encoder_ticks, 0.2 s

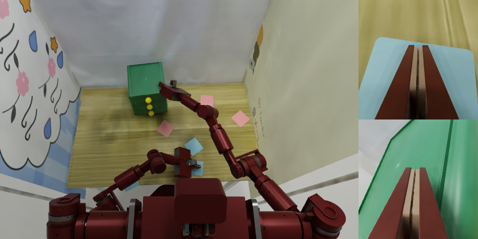R joints 151 -115 -91 -27 40 29 -5, 651 128 232, 66 68 -31, 30 -62 -73, 0. L joints 65 96 -32 -80 -48 58 35, 289 -59 19, -4 -76 -65, -100 -1 7, 0. Camera -1 53 1313, 40 -1 -92, 0 -100 1
3764,745,1011,1745,2508,2381,1991,0,2785,3140,1678,1134,1502,2713,2447,0

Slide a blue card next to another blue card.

3765,745,1011,1747,2509,2381,1990,0,2818,3114,1614,1082,1494,2799,2486,0
